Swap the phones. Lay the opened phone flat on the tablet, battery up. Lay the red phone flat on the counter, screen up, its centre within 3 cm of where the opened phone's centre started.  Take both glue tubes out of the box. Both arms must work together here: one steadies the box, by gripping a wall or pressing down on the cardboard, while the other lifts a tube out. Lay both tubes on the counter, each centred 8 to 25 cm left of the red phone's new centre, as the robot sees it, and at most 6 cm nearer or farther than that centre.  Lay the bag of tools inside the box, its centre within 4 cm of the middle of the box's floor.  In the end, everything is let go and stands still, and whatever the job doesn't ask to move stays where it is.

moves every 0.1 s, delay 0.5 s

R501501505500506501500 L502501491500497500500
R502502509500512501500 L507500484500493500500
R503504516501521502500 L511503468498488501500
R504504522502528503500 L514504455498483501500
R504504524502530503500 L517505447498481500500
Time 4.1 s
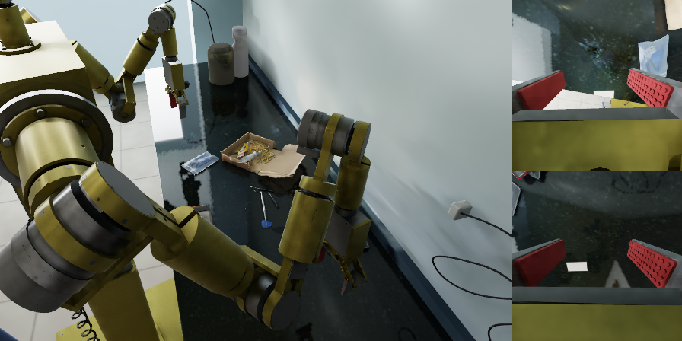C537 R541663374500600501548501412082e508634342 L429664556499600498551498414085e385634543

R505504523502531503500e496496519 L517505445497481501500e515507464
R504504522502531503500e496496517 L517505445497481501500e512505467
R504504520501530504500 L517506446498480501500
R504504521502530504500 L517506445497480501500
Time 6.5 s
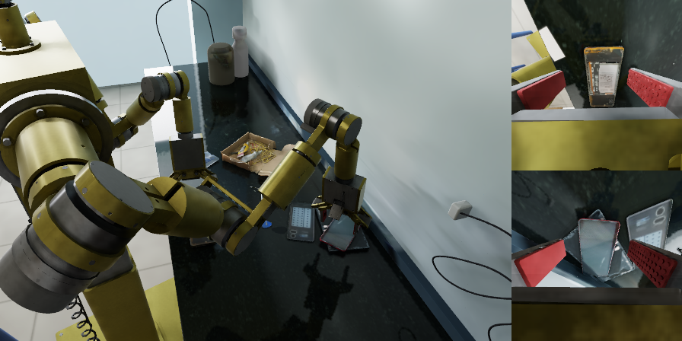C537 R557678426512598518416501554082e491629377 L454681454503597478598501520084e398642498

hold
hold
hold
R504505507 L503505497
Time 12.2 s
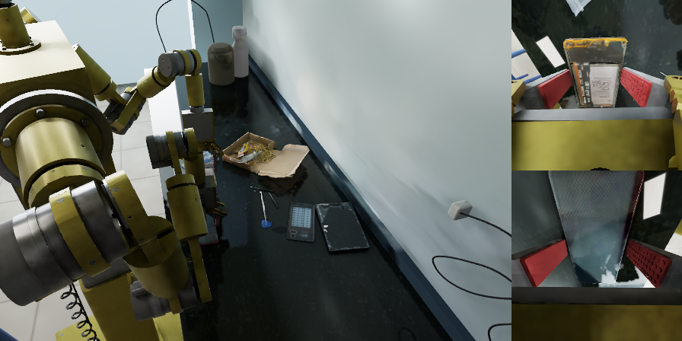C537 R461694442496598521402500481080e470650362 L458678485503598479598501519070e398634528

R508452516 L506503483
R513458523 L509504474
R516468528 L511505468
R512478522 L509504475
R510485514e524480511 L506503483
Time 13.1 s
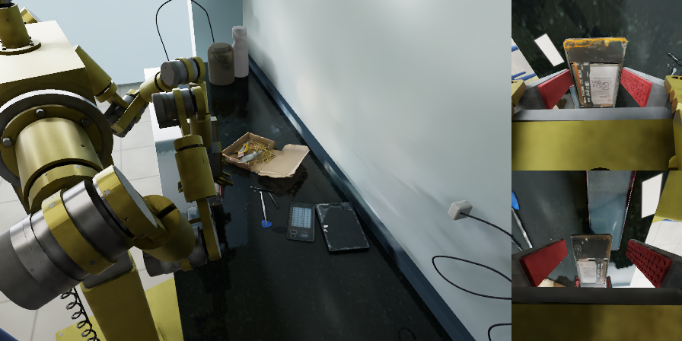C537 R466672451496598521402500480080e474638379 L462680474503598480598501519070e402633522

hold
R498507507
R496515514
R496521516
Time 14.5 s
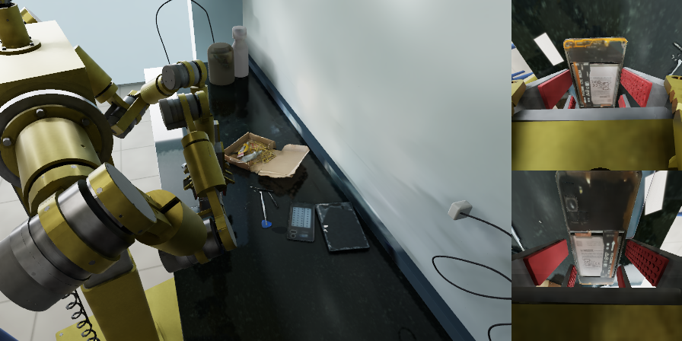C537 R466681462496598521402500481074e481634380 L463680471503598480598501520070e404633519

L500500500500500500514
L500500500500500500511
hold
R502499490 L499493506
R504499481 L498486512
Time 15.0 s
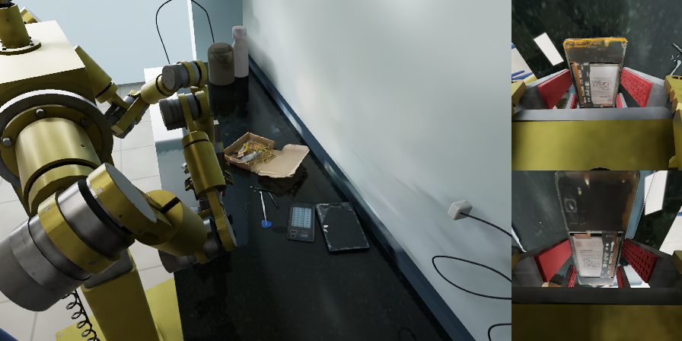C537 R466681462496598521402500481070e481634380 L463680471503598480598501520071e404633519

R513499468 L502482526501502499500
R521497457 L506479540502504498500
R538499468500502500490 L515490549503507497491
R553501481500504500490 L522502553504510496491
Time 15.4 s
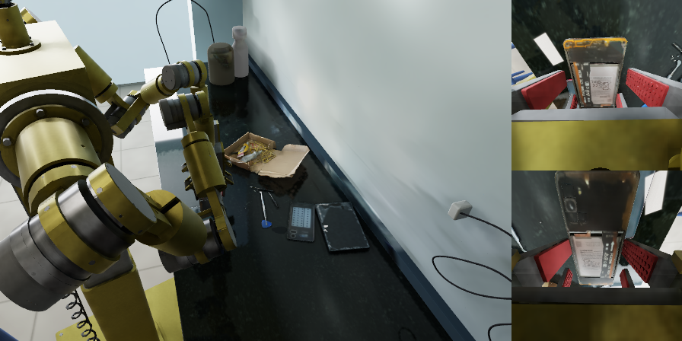C537 R466681461496598521402500481070e482635379 L463680472503598480598501520082e404632520

R559501489499505500490 L523505554505510497486
R560501494500504500490 L524505554505510497494
R560500495500504500490 L523505555506510496491
R561500495499504500490 L522505555506510496494
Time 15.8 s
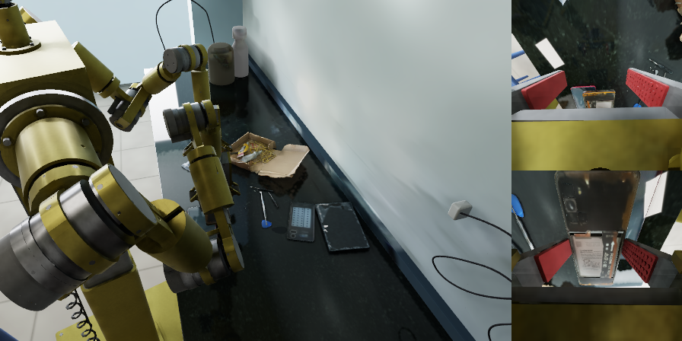C537 R473680447496598521402500481070e486639370 L465673484504598481599498514081e405628526

R561500496500504499490 L522504554505510497489
R560500495500505499490 L522504554505510497494
R560501495500505500490 L519504546504508497492
R560500496500504500490 L515503537503507498500
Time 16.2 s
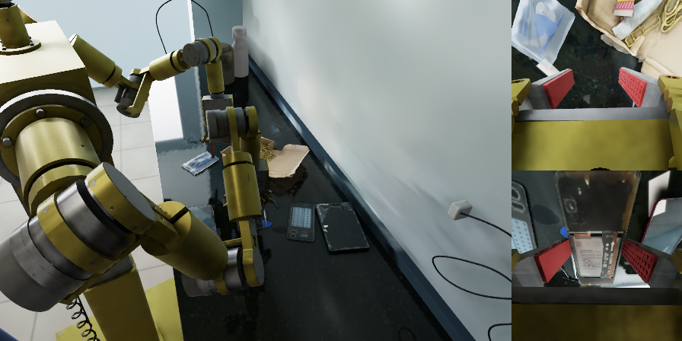C537 R498681442497598521401500486070e496637362 L475675507507599487600492496065e405621538

R560500495500504500490 L511502526503505499495
R560501496500504500490e514477506 L507501517502502499500
R552508497500503500490e510479509 L504500508
R543515499 L501500502
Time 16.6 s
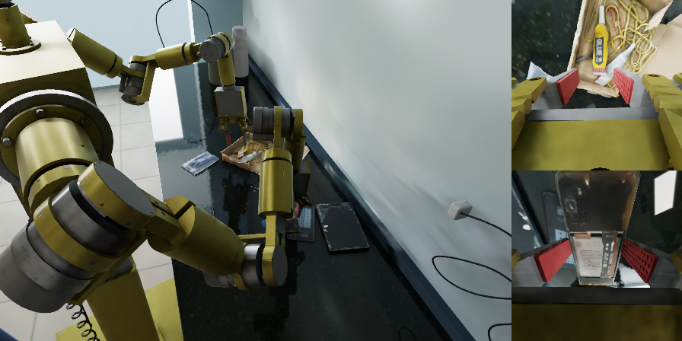C537 R524682441498598521400500492070e506630359 L485678530511599493597488479051e404613545

R529517499
R517516500
R507513501
R501509500
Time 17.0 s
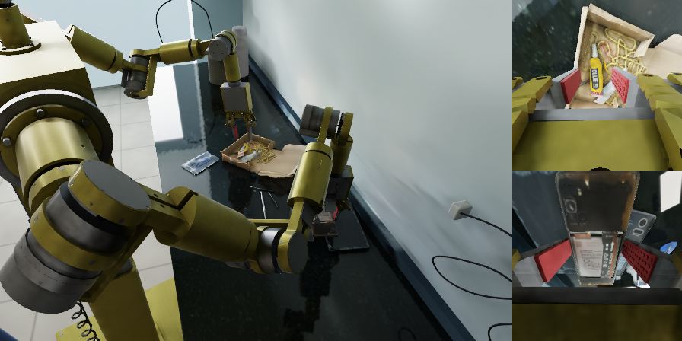C537 R550683439499598521400500497070e513621359 L489679539513599495595487472046e405609548

R500505500500501500514
R500501500500501500511
R500500500500500500509
hold
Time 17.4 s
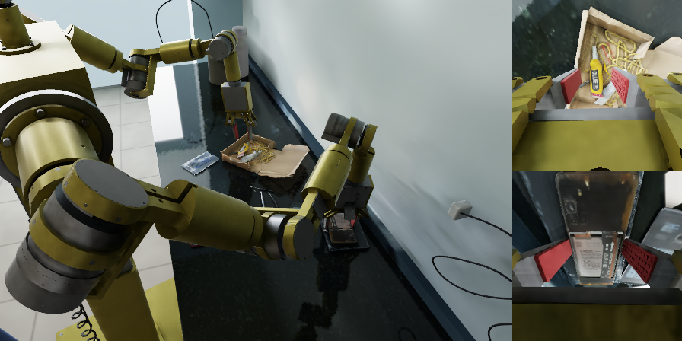C537 R561690439500598521400500498070e516615361 L489679540513599495595487472046e405609548

hold
hold
R500490500
R500480500
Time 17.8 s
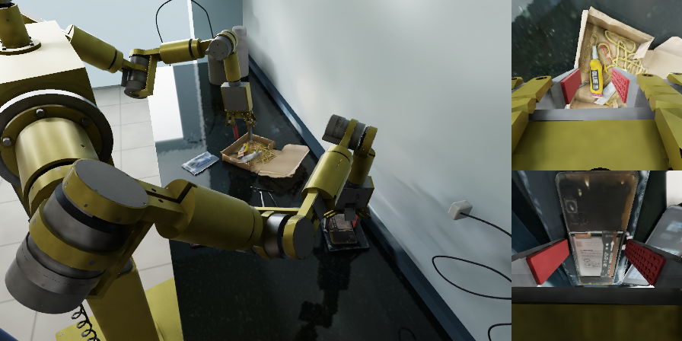C537 R562691439500598521400500499077e516615362 L489679540513599495595486472046e405609548

R486470497
R472462492
R463465502503499499500
R455472511505499500500
R454484526508500500489
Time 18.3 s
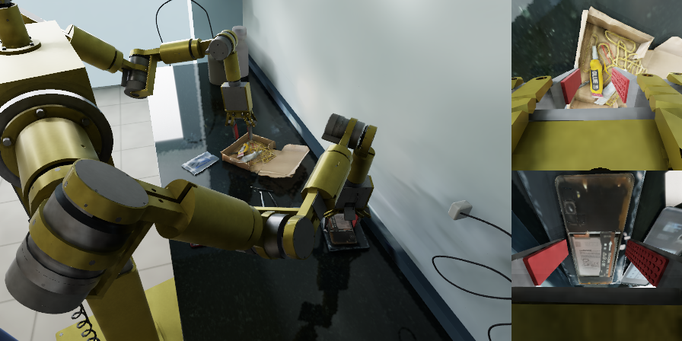C537 R561689439500598521400500499078e515616361 L489679540513599495595486472046e405609548

R458494540510500500489
R458498545511499501481
R459499545512499500489
R459500544511500500486
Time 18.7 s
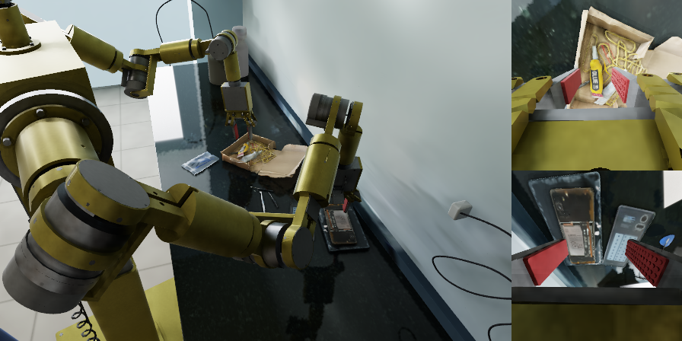C537 R549673439500597524400501499078e514619360 L489679540513599495595486472046e405609548

R459499545511500501491
R458499545512499501485
R459499544511499501491
R459499544511500500485e486509503
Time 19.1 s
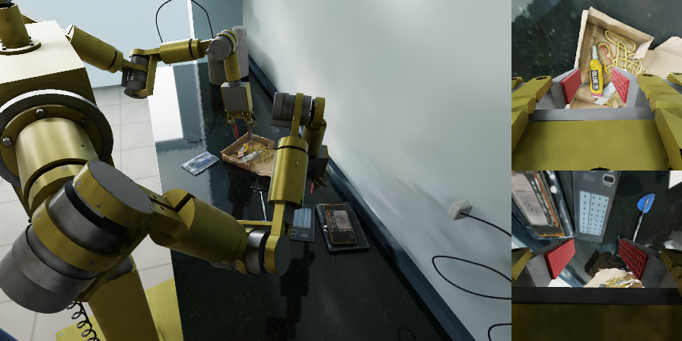C537 R530670456500592539400501499060e505628363 L489679540513599495595486472046e405609548

R459499545512500500490e489508501
R459501543511499500485
R460500543511499500491
R459499544511499501485
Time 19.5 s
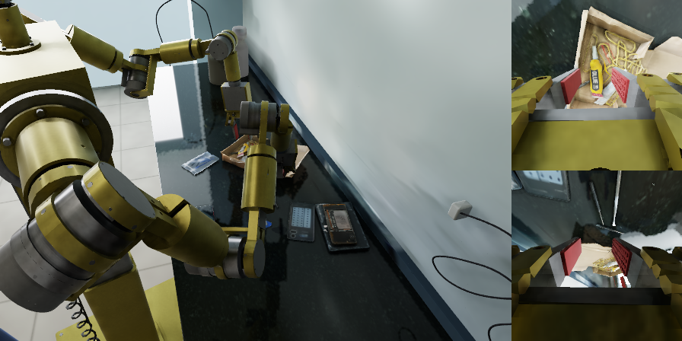C537 R513669476500584555400500499042e495635367 L489679540513599495595486472046e405609548

R459500544511500501491e478505510
R460501544510500500490e479502511
R462502544510499500500
R475508540506500500492
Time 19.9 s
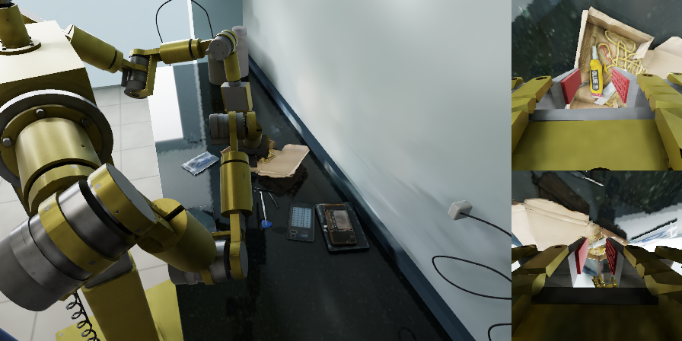C537 R496668496500572569400501499023e487639369 L489679540513599495595486472046e405609548

R486514536502500500500
R494511526
R501508516
R501504508
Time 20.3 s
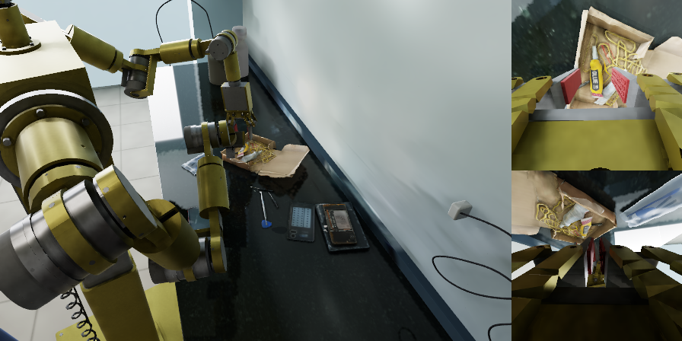C537 R479667516499559581400501499005e477641374 L489679540513599495595486472046e405609548

hold
hold
hold
R501508502
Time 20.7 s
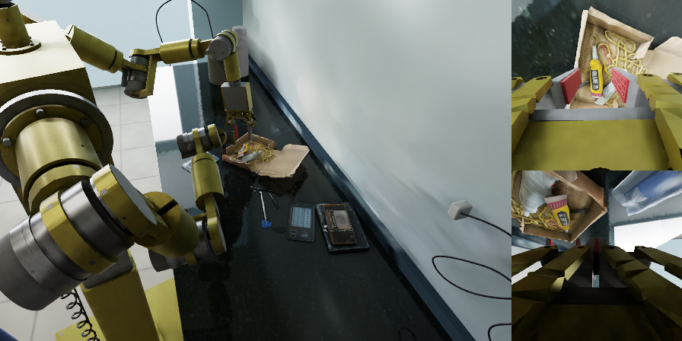C537 R473673529499556583400499499000e476636380 L489679540513599495595486472046e405609548

R501515503
R501516501
R501515500
R500509500
R500503500
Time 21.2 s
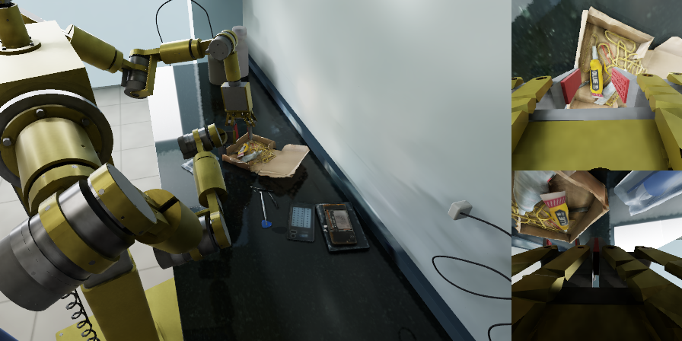C537 R473674531499556583400500499000e478634382 L489679540513599495595486472046e405609548

hold
hold
hold
R500501500
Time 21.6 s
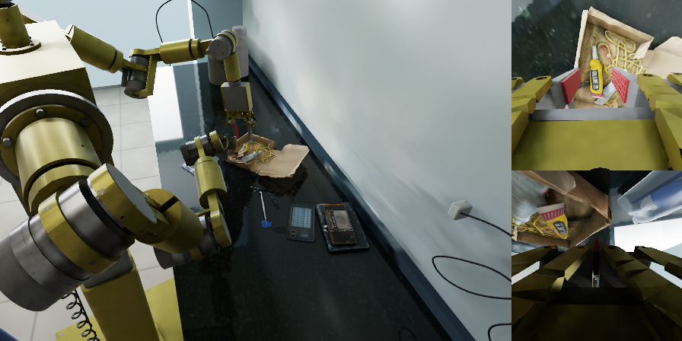C537 R474679532499556583400500499000e478634382 L489679540513599495595486472046e405609548

R500502500
R500502500
R500502500
R500503500
R500503500
R500502500
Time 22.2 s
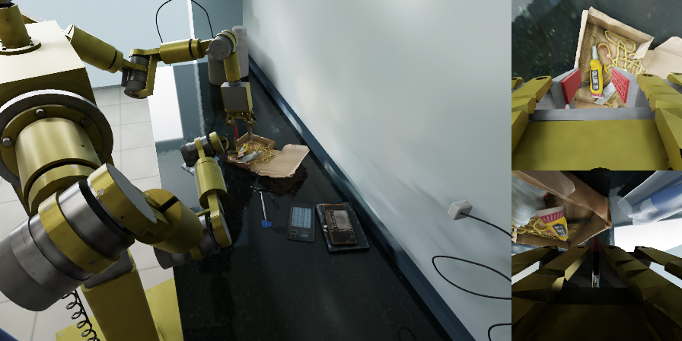C537 R473680532499556583400500499000e478634382 L489679540513599495595486472046e405609548

R500502500
R500502500
hold
hold
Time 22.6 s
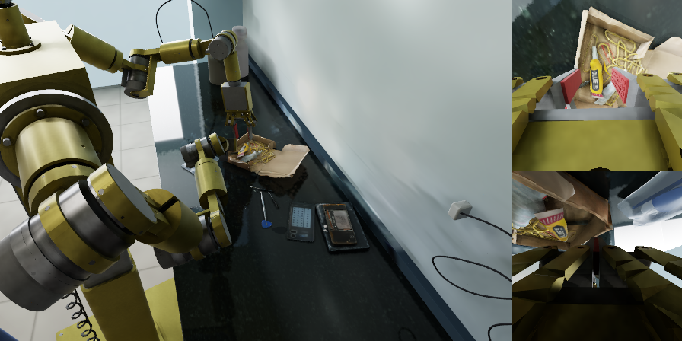C537 R474681532499556583400500499000e478634382 L489679540513599495595486472046e405609548

hold
hold
hold
L500502494500500500494
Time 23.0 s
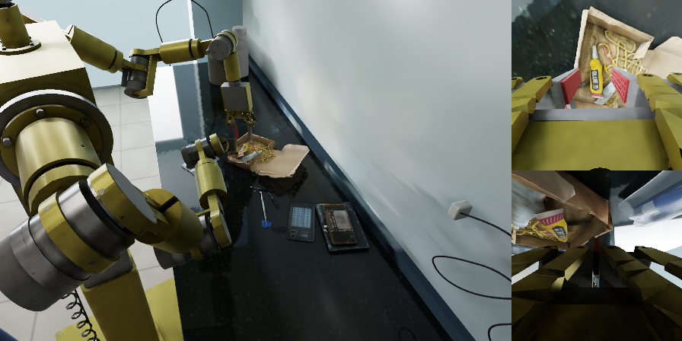C537 R474681532499555583400500499000e478634382 L489679540513599495595486472046e405609548

R500501500 L499505488500501500494
R500502500 L500511489500501500494
R500502500 L500516492
L500515496
L500513499
L500511499
L500511499
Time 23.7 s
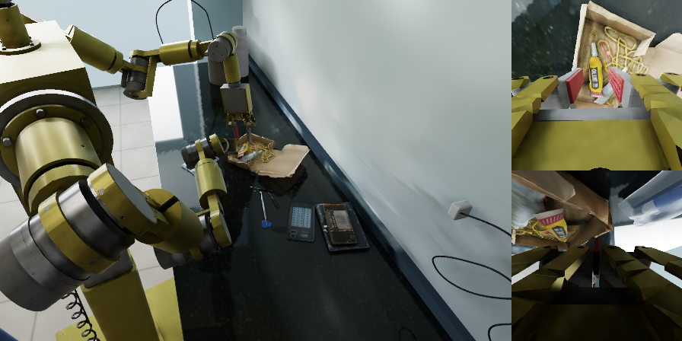C537 R474681532499555583400500498000e478634382 L489680538513599496595486471039e405610547

L500506500500500500481
L500501500500500500481
L500500500500500500490
L500500500500500500494
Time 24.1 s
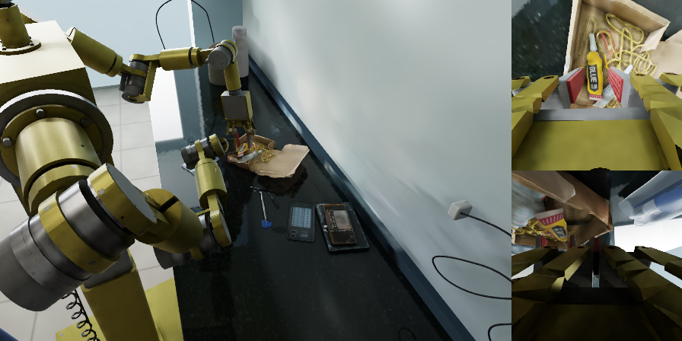C537 R473681532499555583400501498000e478634382 L490686537513599496595486472038e404613546

L500500500500500500494
L500500500500500500494
R500501500 L502490502500500500504
R500502500 L503481505
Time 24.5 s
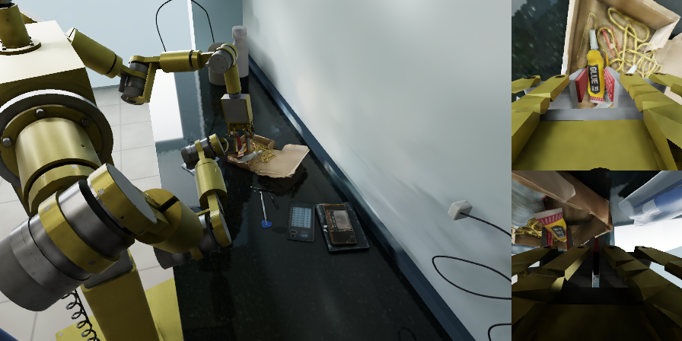C537 R473681532499555583400501498000e478634382 L490688536513599496595486472025e404613546

L507464509
L509450512
L489460522500504499500
L469476530500508499500
L456491534500510500500
L450499535500511500500
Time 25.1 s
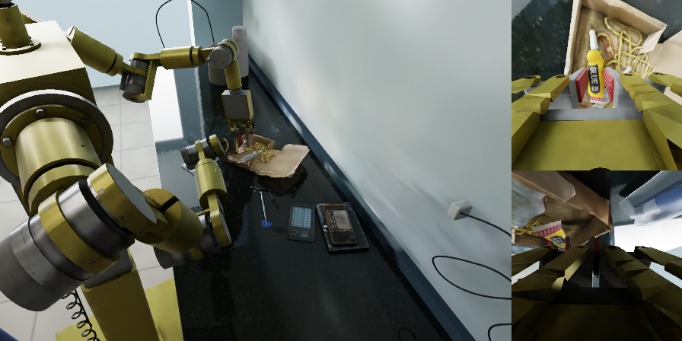C537 R473681533499555584400501498000e478634382 L490682538513599496595487472025e405611547

L449502535500511501500e458516524
L449502533500511501500e459514520
L448503516500512500500
L445505503500514500500
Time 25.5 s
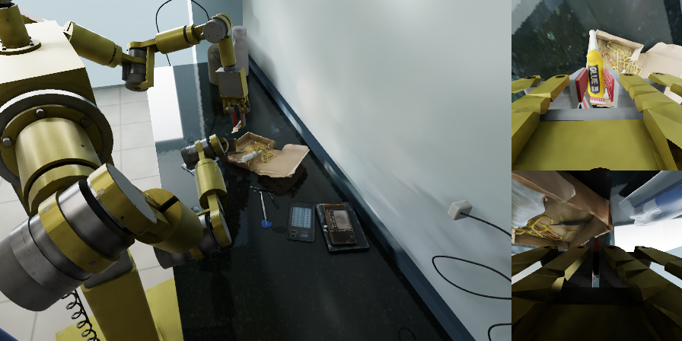C537 R473681533499555584400501498000e478634382 L483668547513599494592486463025e401605554

L462507475500513500500
L479507451500510500500
L488507441500509500500
L491507440500508500500
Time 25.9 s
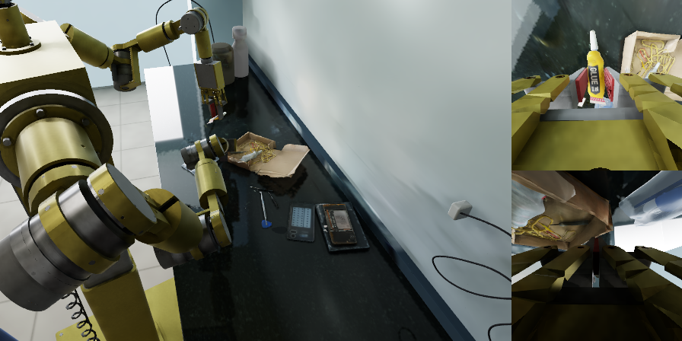C537 R473681533499555584400501498000e478634382 L461668560512599492583486446025e384611565

L492506439500508500500
L493506439500508500500e517521476
L493506439499509500500e519520473
L493506438499509500500
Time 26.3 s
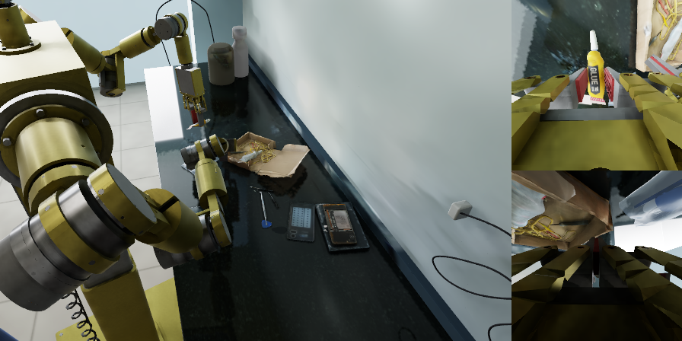C537 R473681533499555584400501498000e478634382 L447670548510599490572486432025e373618566

L493506439500508500500
L492506440500508499500
L492514453501507499500e519482501
L492523465502506499500
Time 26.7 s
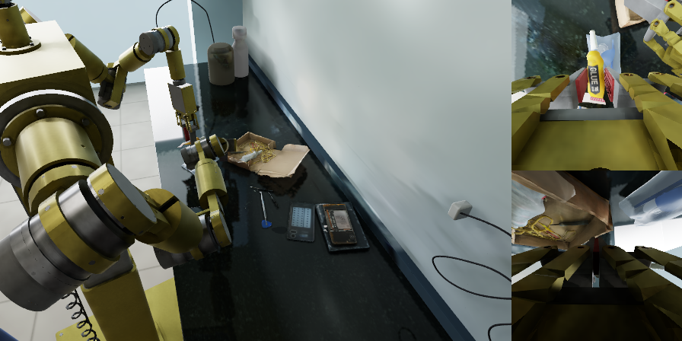C537 R473681533499555584400501498000e478634382 L443673522508599489564486424025e379624559

L496528474499503499500
L497529491
L498522499e484527482
L498514499e488524480
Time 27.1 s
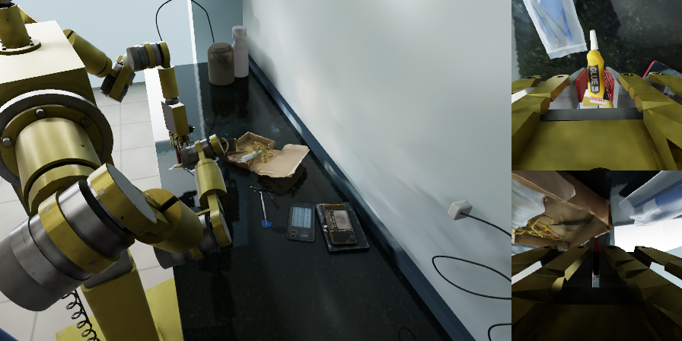C537 R473681533499555584400501498000e478634382 L440676495507599488555486418025e388620557

L499506497499500500516
L500501499500500500516
L500500500500500500512e498509488
Le497509489
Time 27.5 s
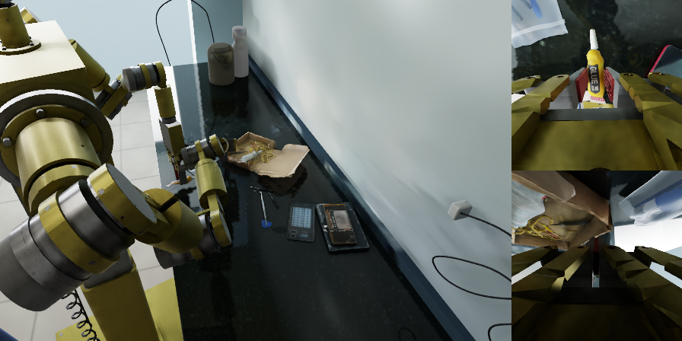C537 R473681533499555584400501498000e478634382 L439687488507599488551486415025e386632547

L500500498
hold
hold
hold
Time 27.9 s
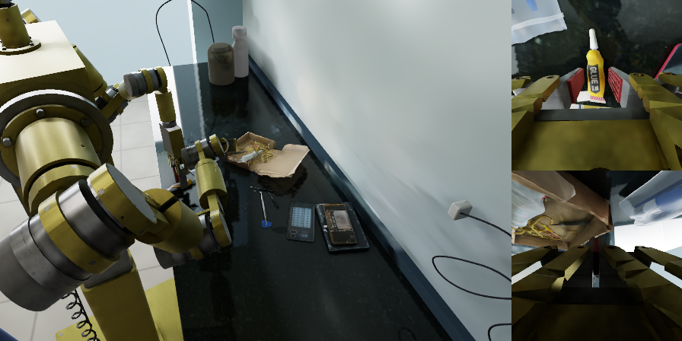C537 R473681533499555584400501498000e478634382 L439690488507599488551486415038e383637542

hold
hold
hold
hold
